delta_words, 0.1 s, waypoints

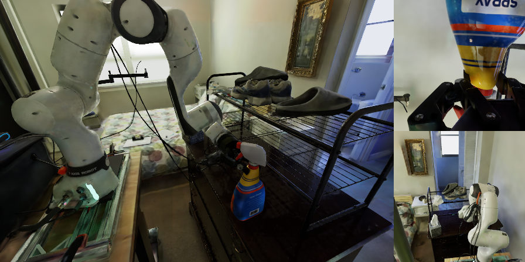R 160 340 410, 38 12 -92, 91 9 39, 42. Camera 528, -2 43 90, 100 5 0

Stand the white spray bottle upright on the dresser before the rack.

R right 0 tipaway 0 close 38
